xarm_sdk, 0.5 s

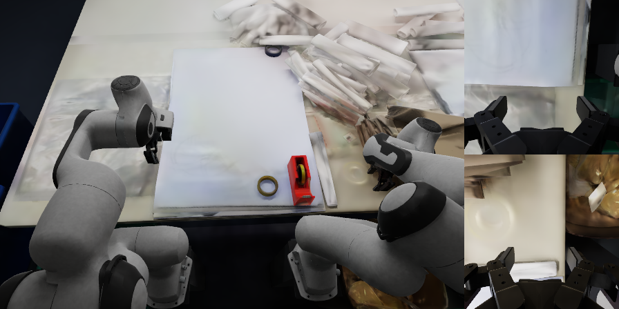R 243 -531 160, -8 4 -100, -99 6 8, 66. L 334 278 301, 0 2 -100, -100 2 0, 85. Camera -148 31 1096, 49 -2 -87, -5 -100 -1
right.set_servo_cartesian([242.7, -531.4, 160.3, 175.2, 2.3, -93.6])
right.set_gripper_position(663)
left.set_servo_cartesian([333.7, 278.3, 300.6, 179.8, 1.0, -91.1])
left.set_gripper_position(849)

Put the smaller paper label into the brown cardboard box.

right.set_servo_cartesian([333.6, -525.2, 153.1, 178.4, -7.6, -82.9])
right.set_gripper_position(664)
